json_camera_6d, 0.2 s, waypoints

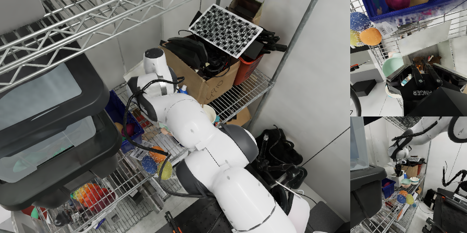R -78 -46 1189, -1 53 85, -42 -77 48, 24. Camera 1098, 1 -53 -85
{"arm": {"position": [-0.078, -0.046, 1.189], "rotation": [-0.906, 0.354, -0.232, -0.423, -0.770, 0.478], "gripper": 0.024}}

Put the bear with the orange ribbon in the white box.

{"arm": {"position": [-0.080, -0.047, 1.191], "rotation": [-0.910, 0.346, -0.230, -0.415, -0.781, 0.467], "gripper": 0.006}}
